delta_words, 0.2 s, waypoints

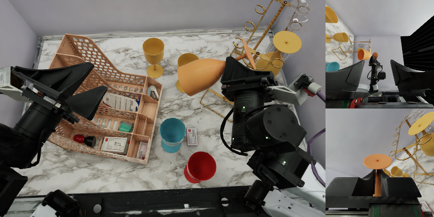R 164 401 288, 18 -7 98, 60 80 -5, 11. L -142 350 215, 46 -6 88, -2 -100 -5, 87. Camera 797, -1 92 40, 100 1 0

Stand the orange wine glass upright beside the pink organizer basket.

R left 58 up 14 away 17 tipnear 2 ccw 6 tipleft 13 close 11 L right 0 tipleft 1 open 1
